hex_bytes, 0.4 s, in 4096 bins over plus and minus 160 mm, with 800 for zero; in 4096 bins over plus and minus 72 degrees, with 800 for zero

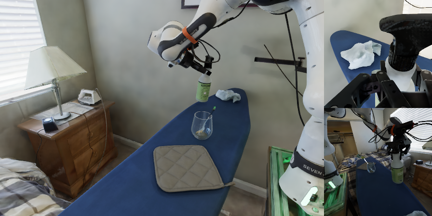R 236 237 954, 85 49 16, 15 6 -99, 39. Camera 437, 0 42 91, 100 1 0

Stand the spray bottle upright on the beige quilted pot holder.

8037FD805800800800FFD
